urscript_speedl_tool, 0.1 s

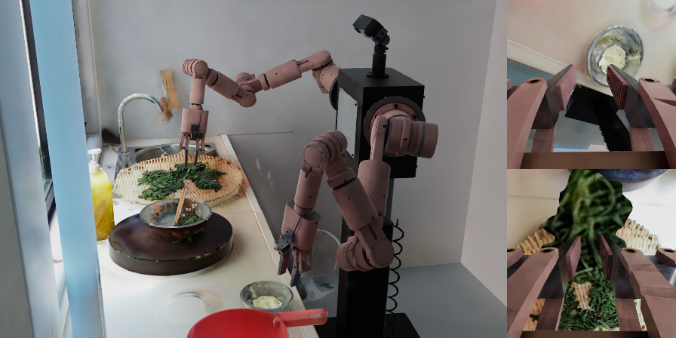R -221 681 1930, -12 98 -19, -97 -15 -18, 22. L 83 710 1213, -14 97 18, -59 -23 77, 37. Camera 844, 0 34 94, 100 0 0

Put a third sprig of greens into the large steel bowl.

speedl(in_tool([0.272, 0.014, 0.017, -0.22, 0.18, 0.26]), a=5) # right
rq_move(193) # right
speedl(in_tool([0.000, 0.000, 0.000, 0.00, 0.00, 0.00]), a=5) # left
rq_move(135) # left
